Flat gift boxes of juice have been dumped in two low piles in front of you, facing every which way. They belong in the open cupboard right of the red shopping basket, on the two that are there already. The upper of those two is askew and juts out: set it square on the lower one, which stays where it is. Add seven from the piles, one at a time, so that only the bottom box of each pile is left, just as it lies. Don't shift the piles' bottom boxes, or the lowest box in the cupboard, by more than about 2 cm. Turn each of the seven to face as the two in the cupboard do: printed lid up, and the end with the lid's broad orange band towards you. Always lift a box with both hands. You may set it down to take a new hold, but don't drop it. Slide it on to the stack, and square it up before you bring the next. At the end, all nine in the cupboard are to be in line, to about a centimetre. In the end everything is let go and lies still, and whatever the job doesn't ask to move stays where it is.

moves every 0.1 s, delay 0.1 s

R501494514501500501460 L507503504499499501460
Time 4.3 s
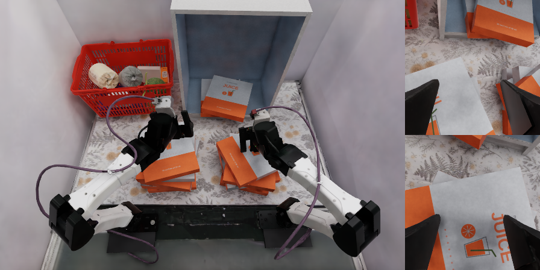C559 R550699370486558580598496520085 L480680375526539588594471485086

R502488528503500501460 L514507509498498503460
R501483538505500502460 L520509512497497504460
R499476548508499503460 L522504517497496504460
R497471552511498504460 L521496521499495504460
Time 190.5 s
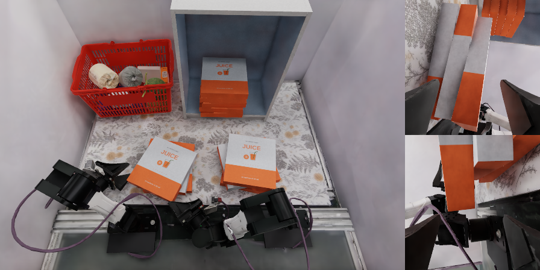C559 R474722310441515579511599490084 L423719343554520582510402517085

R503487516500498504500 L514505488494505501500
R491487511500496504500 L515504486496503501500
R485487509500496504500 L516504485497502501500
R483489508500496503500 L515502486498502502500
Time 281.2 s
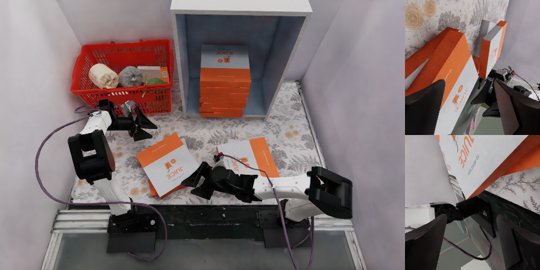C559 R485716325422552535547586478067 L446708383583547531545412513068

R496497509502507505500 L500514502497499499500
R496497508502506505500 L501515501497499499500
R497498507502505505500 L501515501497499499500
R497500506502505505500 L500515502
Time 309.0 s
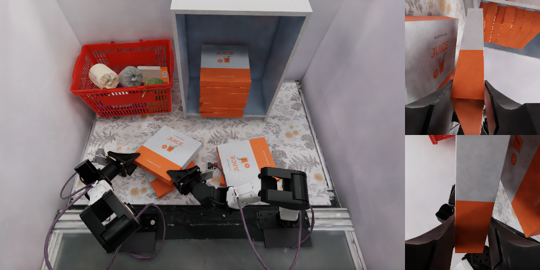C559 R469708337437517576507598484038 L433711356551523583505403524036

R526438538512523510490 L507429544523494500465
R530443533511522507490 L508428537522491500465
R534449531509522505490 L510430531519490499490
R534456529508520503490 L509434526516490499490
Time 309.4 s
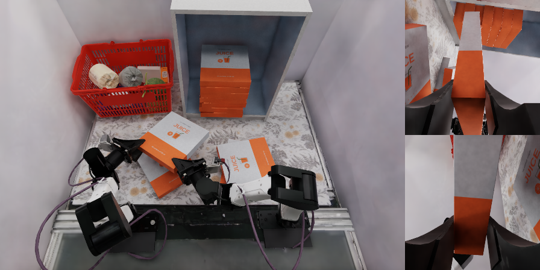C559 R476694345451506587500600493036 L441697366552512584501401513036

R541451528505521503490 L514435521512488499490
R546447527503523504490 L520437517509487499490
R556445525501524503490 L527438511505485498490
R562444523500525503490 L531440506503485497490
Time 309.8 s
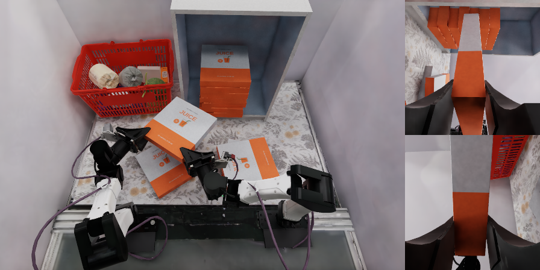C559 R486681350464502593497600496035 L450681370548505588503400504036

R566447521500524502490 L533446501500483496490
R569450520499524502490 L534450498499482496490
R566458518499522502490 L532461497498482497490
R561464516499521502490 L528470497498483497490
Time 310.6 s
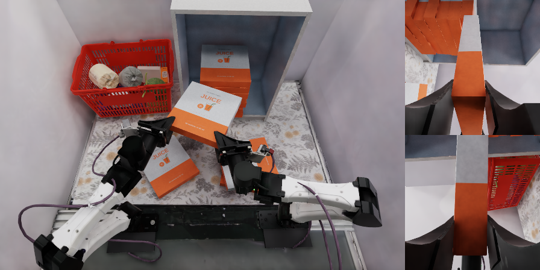C559 R515662352481504598497600495035 L474661365529507596504400507036

R555471514501515500490 L529474494502485497490
R552474514501513499490 L529478495502485497490
R547476514501511499490 L527479496502485497490
R539478512501510499490 L521480497503487497490
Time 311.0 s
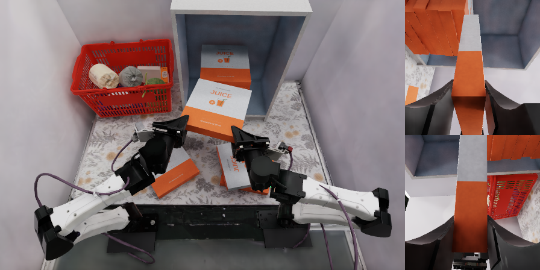C559 R530657354488506599497600494035 L488656362517508598503400508036

R532482513502509498490 L516483498503489497490
R526484515502508498490 L513486499503491496490
R524486516502508498490 L512488500503493496490
R522487514501508498490 L512488500503494496490
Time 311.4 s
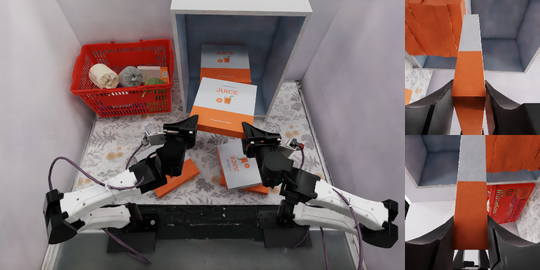C559 R537655357490506599499600493035 L494655362509508599502400508036

R520487512502508498490 L511487499503496497490
R519487512502508498490 L511486499503496497490
R518487512502507498490 L510486498503497497490
R517488512502507498490 L511487498503497497490
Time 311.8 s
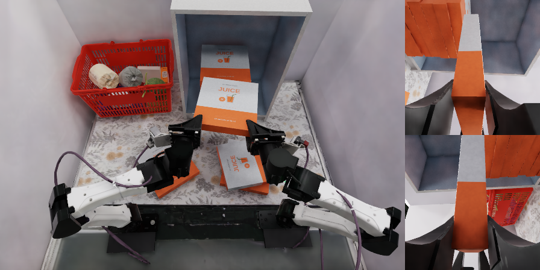C559 R540655359491507599499600493035 L497655362506508600502400508036

R517488511502507498490 L511487498503498496490
R515488510502507498490 L509487498503498496490
R512488509502507498490 L506487498503499496490
R509488507502507498490 L504487498503499497490
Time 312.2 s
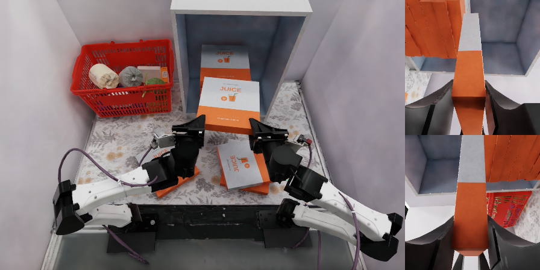C559 R542655360492507599500600492035 L499655362504508600502400508036

R508488507502506499490 L503486498503500497490
R508488507502506499490 L503486498503500497490
R508488507502507499490 L503487499503500497490
R508488506502506499490 L503488499503500497490
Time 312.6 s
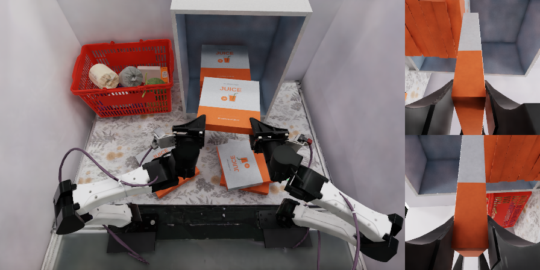C559 R542654360492507599501600493035 L499654361504507600501400507036

R508491505502506500490 L502490499502500498490
R508495505501506501490 L501494499
R507498503501505501490 L501496499
R506499503501504501490 L501497499
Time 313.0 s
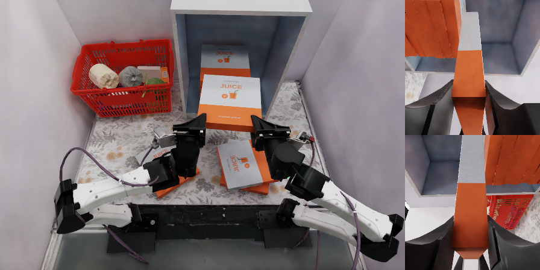C559 R543652361494506600501600494035 L499652361504506600500400506036

R506499502501504501490 L500498499
R505499502501503501490 L500498500
R504499501
R504499501
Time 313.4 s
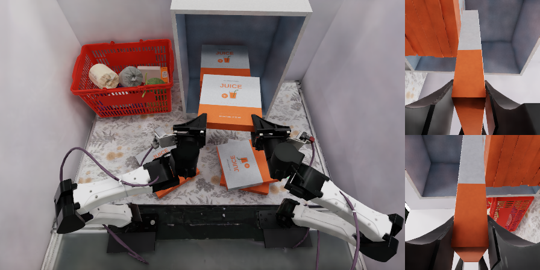C559 R543652361495506600501600494035 L500652361504505600500400505036

R503500501
R502501501
R501502500
R501502500 L498499500
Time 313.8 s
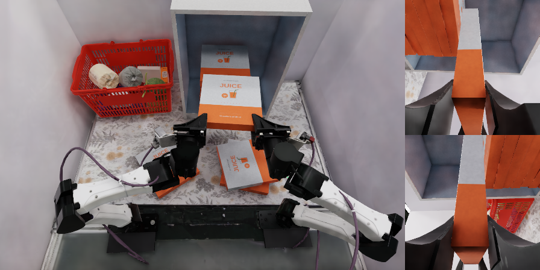C559 R544652362496505600501600495035 L500652361505505600500400505036

R500502500 L498499501
R500502500 L497499501
R499502500 L497500501
R499502500 L497500501
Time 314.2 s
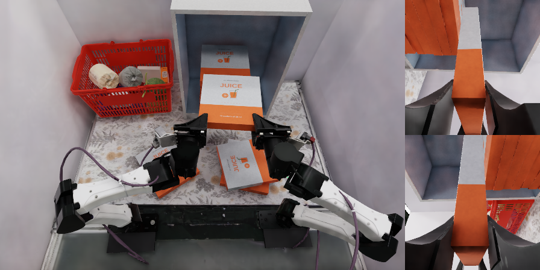C559 R544652362497505600501600495035 L500652361506505600500400505036

R499502499 L497500501
R499502499 L497499501
R499502499 L497499500
L497499500
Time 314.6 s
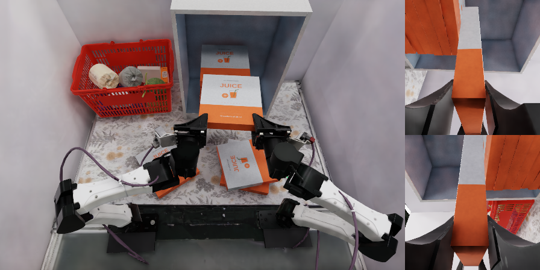C559 R544652362497505600501600495035 L500652361506505600500400505036

L498499500
L497499501
R497499514500498501490 L498499513501498500490
R496498529502497501490 L498500525501498501490
R493497541503496501490 L499500536502498503490
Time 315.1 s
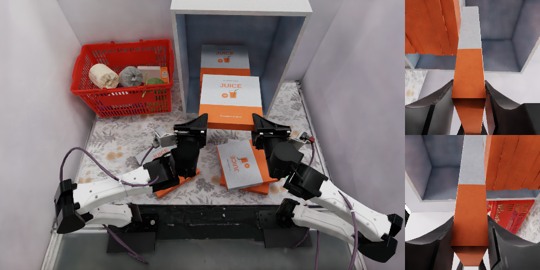C559 R544652364497505600501600495035 L500652363505506600500400506036

R494494546504496502490 L500498542503497503490
R494492546505495502490 L500496542503497502490
R495490543505493501490 L501494539504498502490
R494490543506493500490 L500495541504499501490
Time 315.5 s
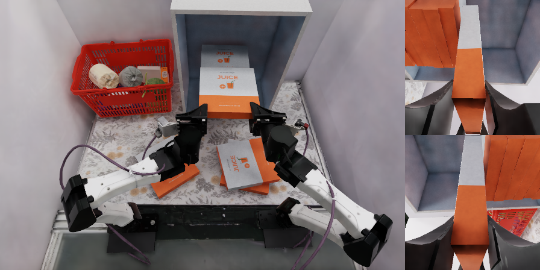C559 R544655378497506600499600494035 L500654374501506600502400506036

R494491544506494500490 L499496543505499501490
R494489539506494499490 L499495540505500500490
R494488540507495499490 L499495542505500500490
R494488541507495499490 L499494543506501499490
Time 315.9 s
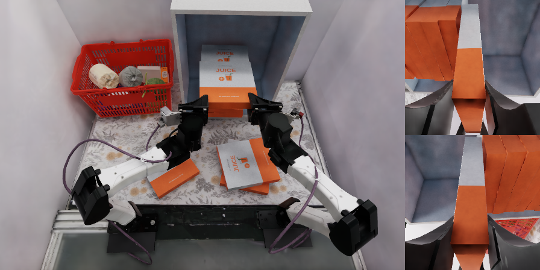C559 R544659392495506600498600494035 L501657387500506600503400506036

R494488538507495499490 L498494541506501499490
R493491535506495498490 L498497538506501499490
R494492529506495498490 L498498532505501499490
R493493526505495498490 L497498529505501500490
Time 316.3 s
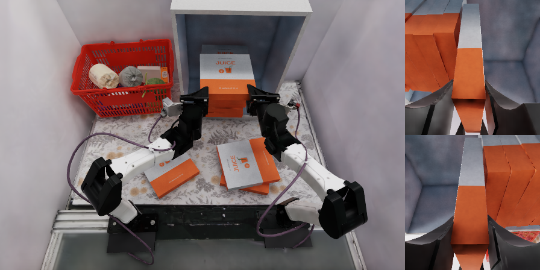C559 R545660403496503600498600497035 L501658398500504600503400504036

R493494522504494498490 L497498526505500500490
R493493516504494498490 L496497519504500500490
R493494513503494498490 L497498516504500499490
R492495511502494498490 L496499515504499499490
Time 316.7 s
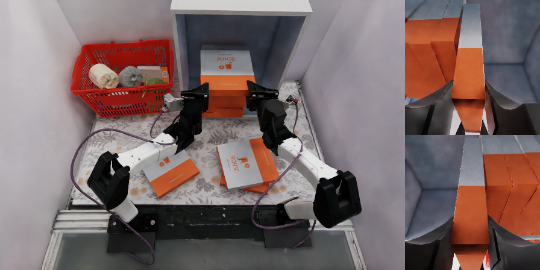C559 R545661408496501600498600498035 L501660403500503600503400503036

R492496511502494498490 L496501516503499498490
R492498512501494498490 L496501516503499498490
R492499511501494499490 L496502516503499498490
R492500512501494499490 L496503516503498497490
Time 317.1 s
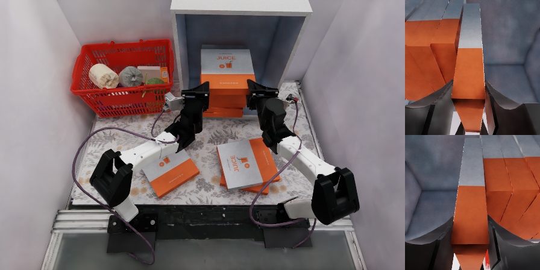C559 R546661410496501600499600499035 L502660405500503600502400503036

R491500510500494499490 L495503515503498498490
R491499508500494499490 L494502513503498498490
R490499506500494499490 L494501511502498498490
R490498505500494499490 L494500510
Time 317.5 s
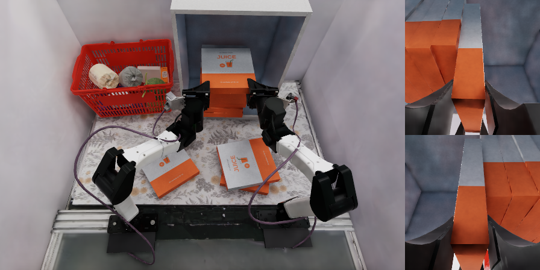C559 R546662411497500600499600500035 L502661406500502600501400502036

R490498505499494499490 L493500510
R490498505499493499490 L493500509
R490499503499494499490 L494500508
R490499500500494500490 L494499505
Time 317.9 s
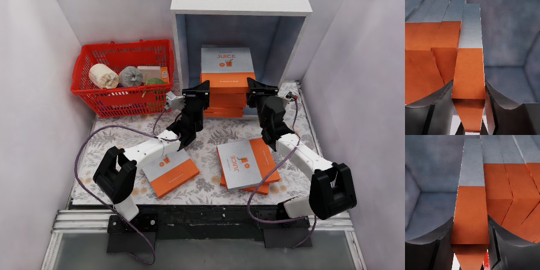C559 R546662413496500600500600500035 L502661407500501600500400501036

R491499498500495500490 L495499504
R492499497500495500490 L495499503
R492499497500495500490 L496499503
R493499497500496500490 L496499502
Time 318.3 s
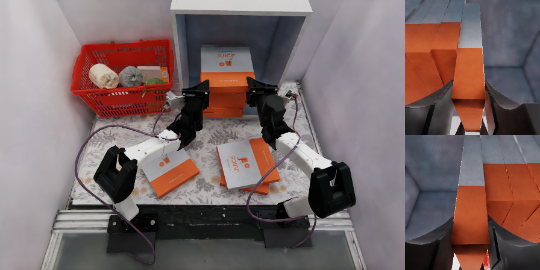C559 R546662413495500600500600500035 L502661408500501600500400501036

R493499497500497501490 L496499502
R494499497 L496499501
R495499497 L497499501
R495499498 L497499501
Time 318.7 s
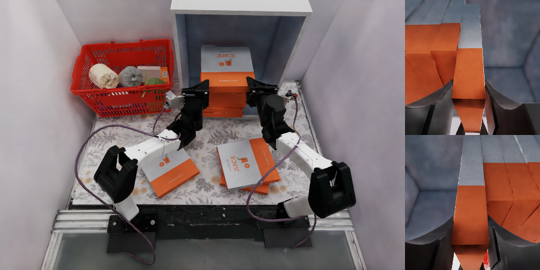C559 R546662413494500600500600500035 L502661408500501600500400501036

R496499498 L498499500
R497499498 L498499500
hold
hold
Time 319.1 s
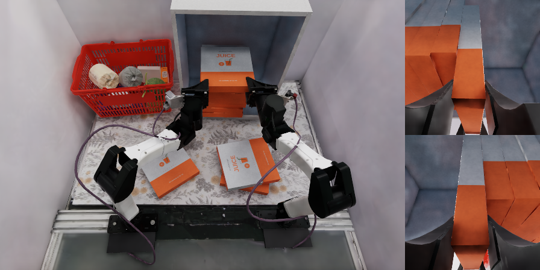C559 R545662413493501600500600499035 L501661409500501600500400501036

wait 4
R500499499500500500540 L500500499500500500540
R501499499500500500540 L501500499500500500540
R501499500500500500540 L501500498500501500540
R501500500500500499515 L515509494497507504514
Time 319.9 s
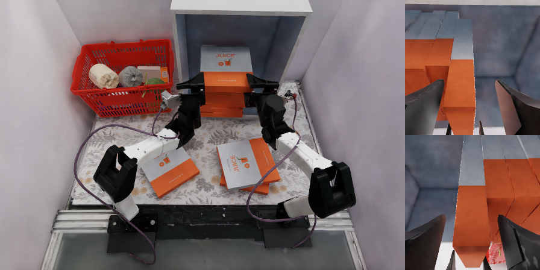C559 R545662413492500600499600499072 L495658411491496600495400496073

R500501500500500499511 L523514492495510506510
R501501500500500499507 L522515493494510506506
L520515493495509506500
L515514495495507506500
